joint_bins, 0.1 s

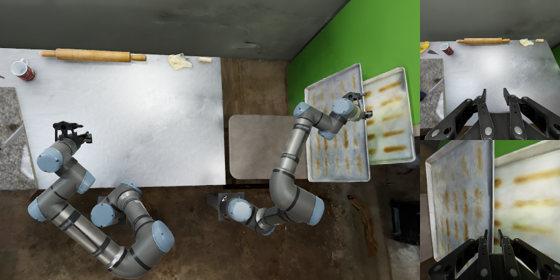R joints -119 -108 -80 -53 46 -40, 463 -967 411, -1 -78 -62, -1 -62 78, 29. L joints -46 -54 -110 -87 71 40, 372 404 418, 45 -2 -89, 0 -100 2, 46. Camera 158 5 1632, 15 -14 -98, -2 -99 14

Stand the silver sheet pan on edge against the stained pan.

129 130 128 125 127 130 87 128 128 128 128 128 128 134
